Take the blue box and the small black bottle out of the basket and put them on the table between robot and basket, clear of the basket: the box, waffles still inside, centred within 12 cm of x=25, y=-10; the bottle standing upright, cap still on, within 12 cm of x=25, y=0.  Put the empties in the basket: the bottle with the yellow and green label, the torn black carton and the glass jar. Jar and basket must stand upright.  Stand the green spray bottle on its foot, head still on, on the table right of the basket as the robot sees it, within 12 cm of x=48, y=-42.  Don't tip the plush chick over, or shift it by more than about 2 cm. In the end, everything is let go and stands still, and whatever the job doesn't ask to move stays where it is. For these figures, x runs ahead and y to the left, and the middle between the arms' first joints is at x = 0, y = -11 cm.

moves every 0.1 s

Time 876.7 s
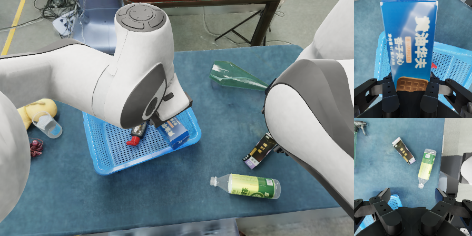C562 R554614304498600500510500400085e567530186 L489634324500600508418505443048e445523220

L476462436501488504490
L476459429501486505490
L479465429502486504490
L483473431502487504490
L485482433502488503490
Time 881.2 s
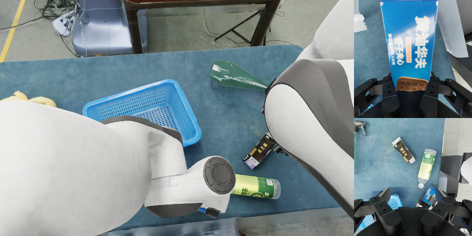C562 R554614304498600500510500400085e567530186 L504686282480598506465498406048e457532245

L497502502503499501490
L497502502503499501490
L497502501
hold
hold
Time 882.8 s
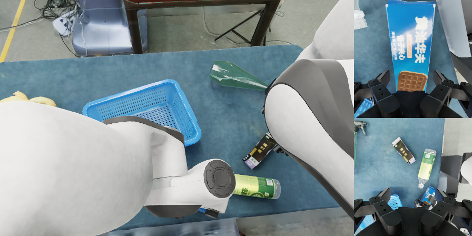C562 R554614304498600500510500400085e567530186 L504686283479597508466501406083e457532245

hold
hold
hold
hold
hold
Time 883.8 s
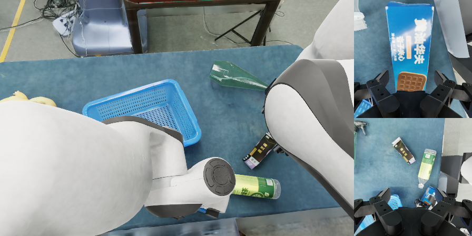C562 R554614304498600500510500400085e567530186 L504686282480598506466499406085e457531244

L495462496
L493451498503500501500
L492456500504501502500
L486454504505501502500
L481453505504501502500
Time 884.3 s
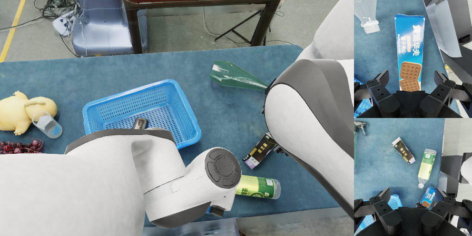C562 R554614304498600500510500400085e567530186 L505673281483598504467498406085e454526230

L479451507503501501500
L470456514503501501500
L463462519503501500500
L457468523
L464477517
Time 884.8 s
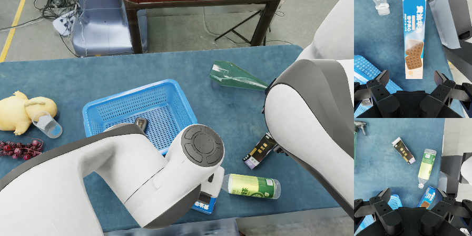C562 R554614304498600500510500400085e567530186 L496660288484599505466500406085e451522214

L465479517501500500500
L466479516
L463477519500500499500
R492503502501497498500 L459476520
R484506504502495497500 L457476520500500499500
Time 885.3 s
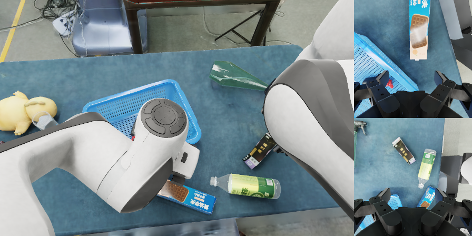C562 R554614304499600500511501401085e567530186 L483655296486599505466500406085e449522209

R476509507504492495500 L456477519500500499500
R480510506503494496500 L468482512
R474515508504492495500 L469483512500500499500
R469519511504491494500 L468483513
R462522513505488492500 L463481517499500498500
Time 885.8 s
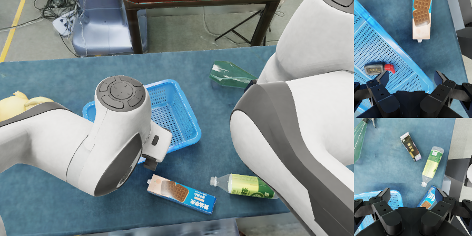C562 R544617306504600506522505403085e567529187 L470650302488599504466500406085e446522207

R470519510504491493500 L470483513
R469520511504491492500 L469483515
R468521512505490492500 L469482517499500499500
R462523514506488491500 L465481520
R470520511505491493500 L472484516
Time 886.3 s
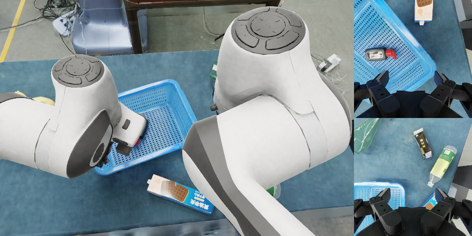C562 R532622310512598514537509407085e565527193 L457646309491599504466500406085e444522207

R468522511504491493500 L470485517499500499500
R467523512505490493500 L468485518
R462525514506489492500 L463485522498500498500
R468521511504491494500 L471488518
R466522512504491494495 L470489519
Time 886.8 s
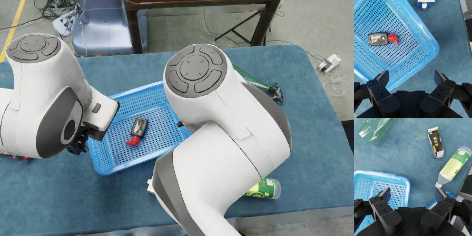C562 R520629312518596523550511414084e561525200 L444641315493600504466501406085e442522209

R464522514504490494495 L469490521498500499500
R458523516505489493500 L465489523498501498500
R466520514503492495500 L471491519
R465522515503491495500 L470491520
R465523518504490494500 L469491521497500498500
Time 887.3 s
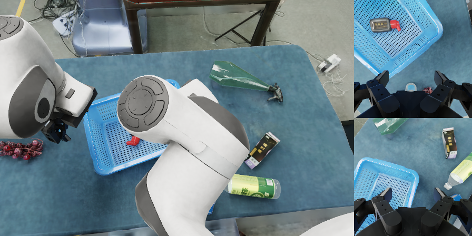C562 R509635314523592532563512423080e556523209 L432639321495600504466502406085e440522214

R460526519505489493500 L465490524497500498500
R466523515503492496500 L472492520497500498500
R464525515503491497500 L470493522497500498500
R462526517503490496500 L468493523497500498500
R458529517504489494500 L464492525497500498500
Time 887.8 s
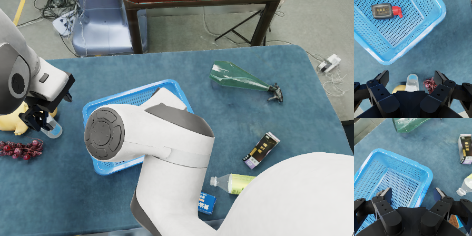C562 R499641318526587542573511432080e551522220 L421637327497600503466501406085e438522220

R465525513502492497500 L471493521
R464527513502492496500 L470494521
R463528515503491494500 L470494522498500498500
R459531517504489493500 L466494524498500498500
R454535516504488493495 L474495519498500498500
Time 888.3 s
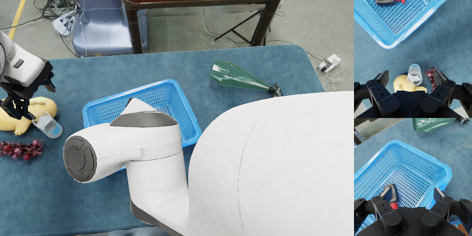C562 R486649322525581553584508447079e548525239 L408635335499600502466502406085e435524227

R453537515504489493495 L484496513
R455536513504490493500 L495497507
R463531511503492495500 L500497504
R469528511502494496500 L501496502
R474524512502495496500 L502496502
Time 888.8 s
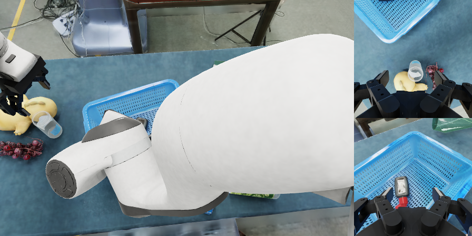C562 R473658324524576560591503460075e542532255 L404635337500600501466501406085e434524231

R478521511502495497500 L501496502
R480519510502496497500 L501498502
R483517508502497498500
R485515507502498498500
R486513507502498498500
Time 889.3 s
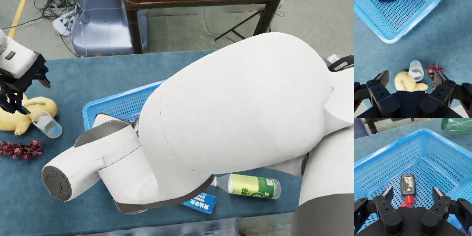C562 R468662326523574563594501465075e539536261 L405634337500600500465500406085e434524231

R487513507502498498500
R487513507503498498500
R489512506502498499500
R491510505
R493508504
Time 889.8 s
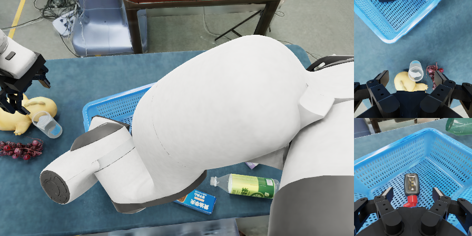C562 R466664327522573565595500468075e537538263 L405634337500600500465500406085e434525231

R495507505
R495506504
R495506504
R496506503
R497505502
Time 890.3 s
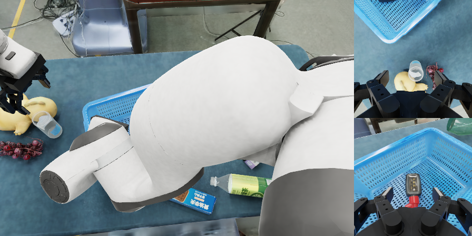C562 R465665328522572565595500468075e536539264 L405634337500600500465500406085e434525231

R498503501
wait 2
R501498500
R501498500
R501498499
R501498499
R501498499
R501498499
R501498499
R501498499
R503509507500498500500
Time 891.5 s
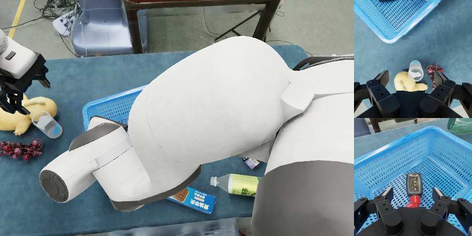C562 R464666328522572565595500468075e535541266 L405634337500600500466500406085e434525231

R505520515500496500500
R508533522500494500500
R509544523498493500500
R506541518497494501500
R502541517497496502500
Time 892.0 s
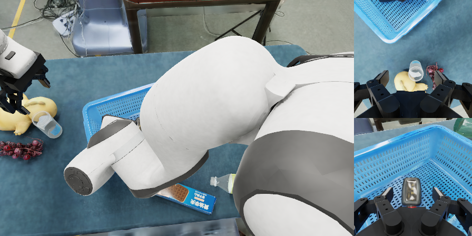C562 R469675336519570569597499474075e535545271 L405634337500600500466500406085e434525231

R498539518497498502500
R496534517497499502500
R495531515497499502500
R495526512497499502500
R495523510498499503500
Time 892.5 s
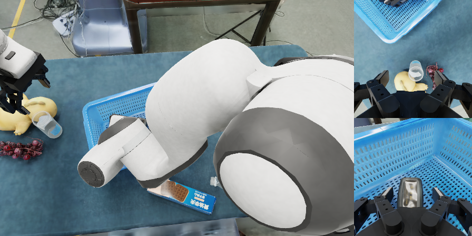C562 R470684341519570569597498475075e533551276 L405634337500600500466500406085e434525231

R494517506498499503460
R494513503498499502460
R493509501498499502460
R493507501498499502460
R494507501498500502460
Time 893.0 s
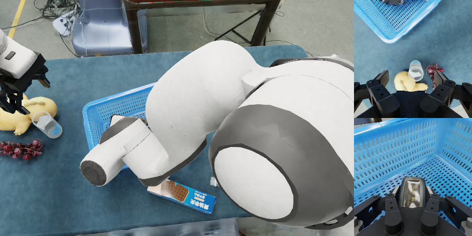C562 R470685342518571569597499476047e533552278 L405634337500600500466500406085e434525231

R495507501498500502460
R496507501498500502460
R497507500498500501460
R498507499
R499507499
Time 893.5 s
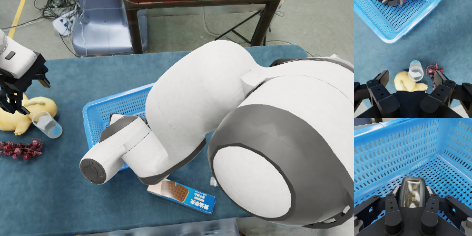C562 R469685343517571568597500476046e533552278 L405634337500600500466500406085e434525231

R499507498
R499507498
R499495495
R498482493
R496467491498500501490
R495453490497500501490
R498438492495503503490
R502429493492505506490
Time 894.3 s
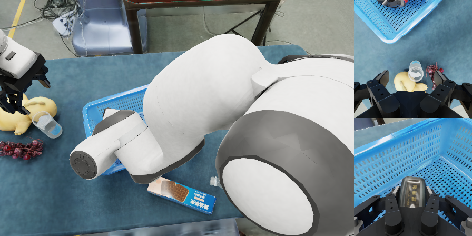C562 R465679342515574565597503474046e534549275 L405634337500600500466500406085e434525231

R507430486488508509490
R512434479486509511490
R519442469485509512490
R525448463484509512490
R527464468489506507490
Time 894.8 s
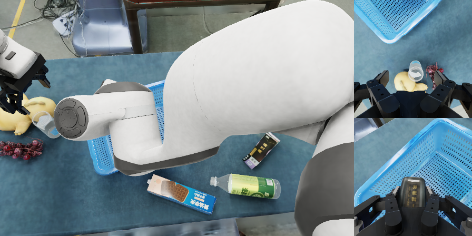C562 R462657337505588547590516459046e544537264 L405634337500600500466500406085e434524231

R526477476495503501490
R523490480498500497490
R518497482498499496490
R515499484498499497490
R515498487499499497490
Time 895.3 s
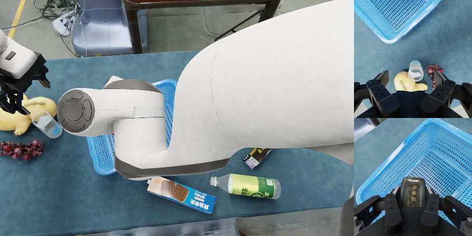C562 R465654334505590544589516457046e546532259 L405634337500600500466500406085e434524231

R513496491500499497490
R510495494
R505496496
R502498498
hold
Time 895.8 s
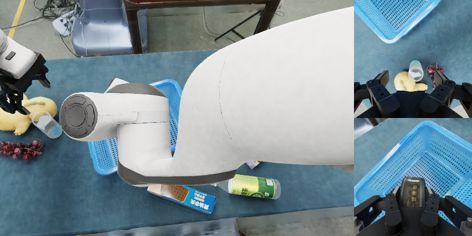C562 R468652332507589544590514458046e547530255 L405634337500600500466500406085e434524231

R499502501
R498502502
R498502502
R498502502
R498502502
R498502502
R498502502
R498502502
R497497493496503503490
R496492483493505507490
R495485471489506511490
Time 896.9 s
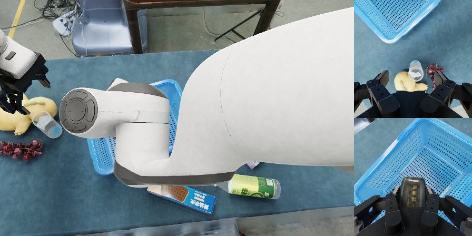C562 R467652329504592538587516454046e548530254 L405634337500600500466500406085e434524231

R498479462488507513490
R504480467492506509490
R508481462493507508490
R509485457492508509490
R510489464494506507490
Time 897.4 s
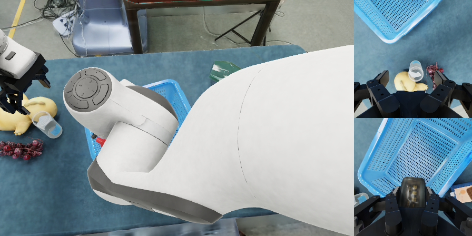C562 R463647316491597521579520442046e549526243 L405634337500600500466500406085e434524231

R511492462494507508490
R511496459493508509490
R511498465495507507490
R509500462494507508490
R508501458493508510490
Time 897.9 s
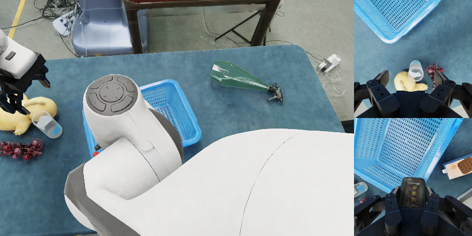C562 R463646302479598508570520432046e548523230 L405634337500600500466500406085e434524231

R508501466494507508490
R508506465493507509490
R508510463491509511490
R508509472494507508490
R509515471493507509490
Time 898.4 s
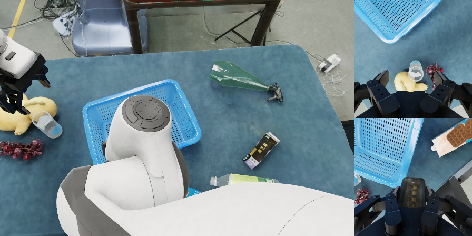C562 R463649288466594496560519422046e548523223 L405634337500600500466500406085e434524231

R507519469491508510490
R507516475493507508490
R507525478492508509490
R506532479489509512490
R503542483487510514490
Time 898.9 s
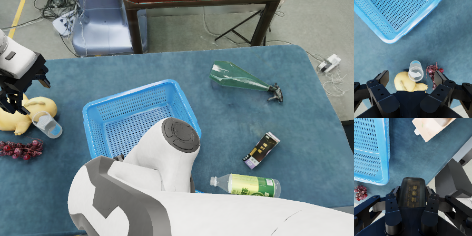C562 R464656278451586488548516414046e548523226 L405634337500600500466500406085e434524231

R502550488486510513490
R500543494489507509490
R496542497489506509490
R491538500489506510490
R490533501490506510490
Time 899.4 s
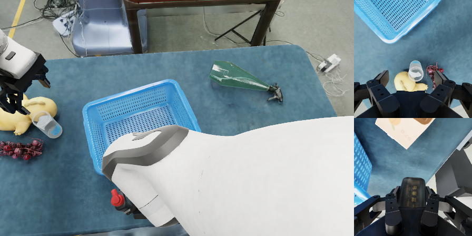C562 R465671274439577482537508408046e544527243 L405634337500600500466500406085e434524231

R492530503492505509490
R494527504493504507490
R495523504495503506490
R496518504496502505490
R496515503497501504490
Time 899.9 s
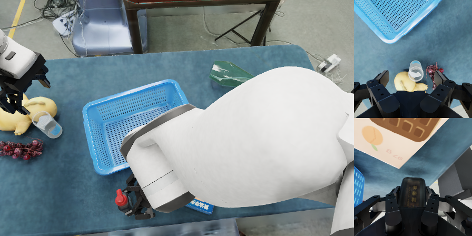C562 R464680274433571479533503406046e542533257 L405634337500600500466500406085e434524231

R497512503498501503490
R497511503
R498511502
R498511502
R498509502
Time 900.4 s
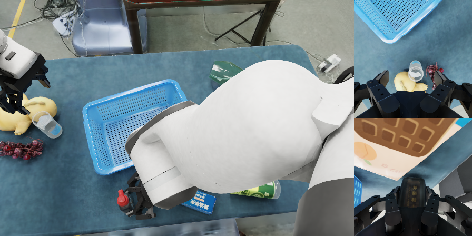C562 R464683275432570478532502405046e541535261 L405634337500600500466500406085e434524231

R498506502
R498504502
R498502502
R498502502
R498501502
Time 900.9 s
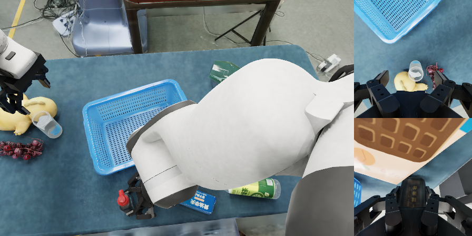C562 R464684275432570478532502405046e541536263 L405634337500600500466500406085e434524231

R498502502
R498501501
hold
hold
hold
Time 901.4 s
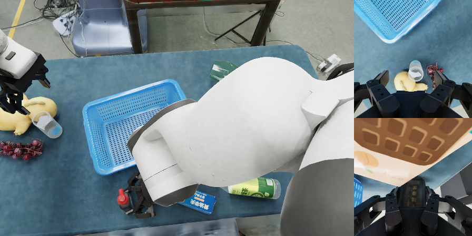C562 R463685275431569478532502405046e541537263 L405634337500600500466500406085e434524231

hold
hold
hold
hold
hold
R501499500500500500534
